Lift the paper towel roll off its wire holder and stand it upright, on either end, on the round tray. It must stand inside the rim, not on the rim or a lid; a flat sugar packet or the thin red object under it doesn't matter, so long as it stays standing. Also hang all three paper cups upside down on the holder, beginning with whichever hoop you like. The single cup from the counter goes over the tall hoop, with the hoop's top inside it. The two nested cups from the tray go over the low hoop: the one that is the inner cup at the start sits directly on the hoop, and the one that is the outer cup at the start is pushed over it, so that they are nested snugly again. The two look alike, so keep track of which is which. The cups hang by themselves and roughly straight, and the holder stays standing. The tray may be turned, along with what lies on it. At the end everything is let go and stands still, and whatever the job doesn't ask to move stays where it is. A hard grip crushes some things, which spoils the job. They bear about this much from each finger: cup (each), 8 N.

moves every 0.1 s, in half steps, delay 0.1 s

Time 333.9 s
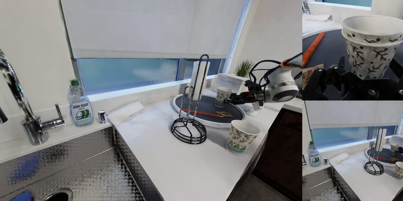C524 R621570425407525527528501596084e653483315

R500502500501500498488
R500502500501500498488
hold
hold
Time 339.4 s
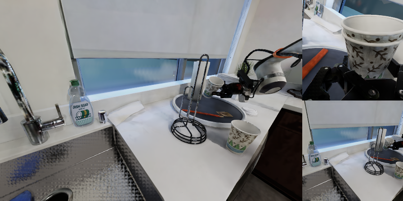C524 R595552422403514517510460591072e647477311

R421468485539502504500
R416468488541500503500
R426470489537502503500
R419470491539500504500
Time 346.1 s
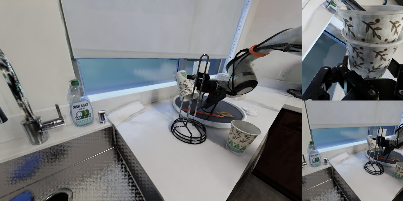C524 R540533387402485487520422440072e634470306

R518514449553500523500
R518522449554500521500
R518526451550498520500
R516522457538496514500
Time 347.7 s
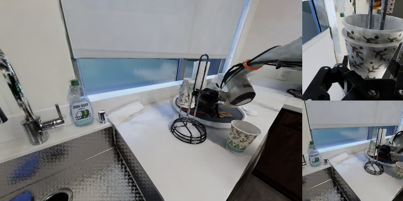C524 R543540377407474473529495404072e636477312

R509504480508490501500
R509504480506490500500
R509504480504490501500
R507504485504494501500
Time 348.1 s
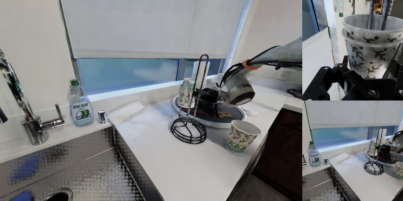C524 R544540376408474471531499405072e636478312

R505504491
R504504495
hold
hold
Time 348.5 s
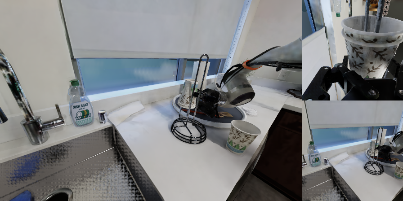C524 R545541374409474469533500405072e636478313

hold
hold
R498500499500500500512
R498500499500500500512
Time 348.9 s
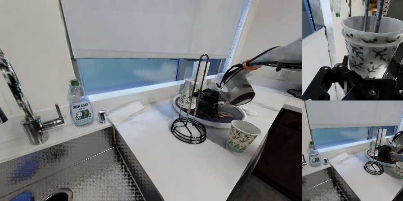C524 R545541374409474468533500406072e636479313

R500500500500500500512
hold
hold
hold
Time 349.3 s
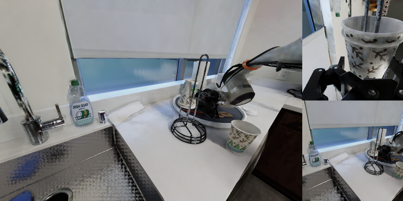C524 R545541374409474468533500406084e636479313

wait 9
R528500511
R557500520
R562500522
R577500529
R583502531
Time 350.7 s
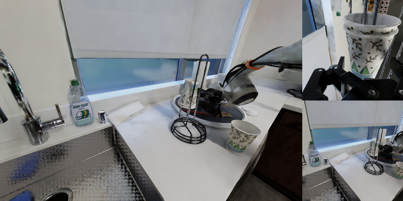C524 R551541376409474469532501405084e639479313

R567502526
R569486520484498491500
R570472512472498483500
R563464505471498480500
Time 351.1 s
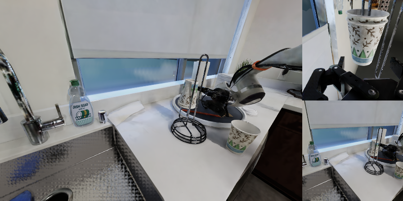C524 R562541380408474470531499405084e643480314

R568456498464498476500
R572450491458500474500
R571454481450502472500
R570458472446502472500
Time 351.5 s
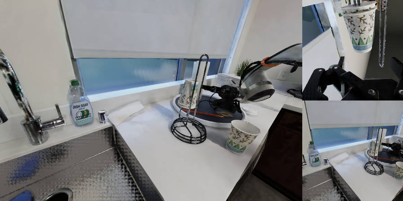C524 R573537383406478473532480407084e647477311

R562470463445504474500
R555478461443504475500
R545488458442504477500
R539494456442506479500
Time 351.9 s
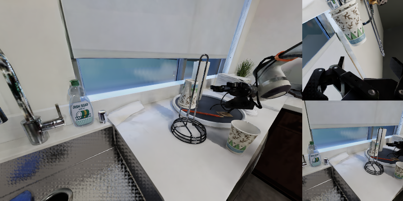C524 R582534382404482478528454416084e649471306

R533502456442506479500
R529508455442506479500
R525512453442506479500
R523514453442506479500
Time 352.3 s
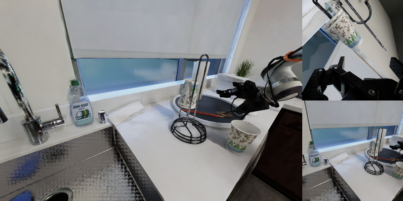C524 R588536377403484482524431432084e650467303

R522516452442506479500
R522518452441508481500
R522520452443508482500
R522520450443508482500
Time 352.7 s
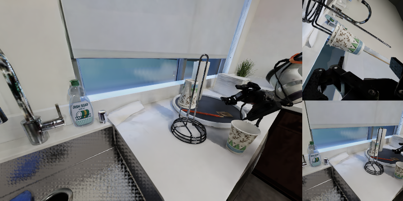C524 R591541373402487486518413454084e650465300

R522520450443508482500
R523518453442508479500
R523516453442508479500
R525514453442508479500
